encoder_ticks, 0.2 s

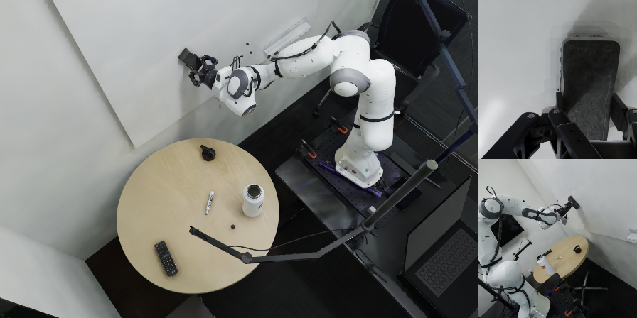R joints 46 17 -12 -116 -135 130 122, 680 348 472, 100 4 -1, -4 88 -48, 48. Camera -226 870 1582, 35 -30 -89, -65 -76 0
2574,2243,1915,728,514,3532,3441,48

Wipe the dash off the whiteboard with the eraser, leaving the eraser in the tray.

2561,2228,1901,706,498,3526,3442,8
